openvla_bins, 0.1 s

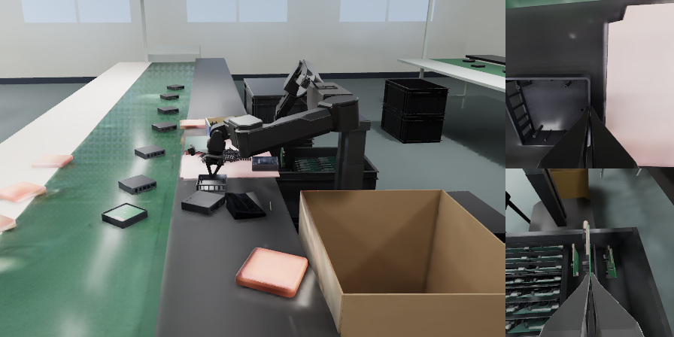R 154 -118 2408, -1 90 -43, -100 -1 -1, 2. L -157 25 1747, -15 93 33, -4 -34 94, 2. Camera 650, 0 -94 -34

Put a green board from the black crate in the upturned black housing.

128 128 128 128 128 128 0 128 128 128 128 128 128 0
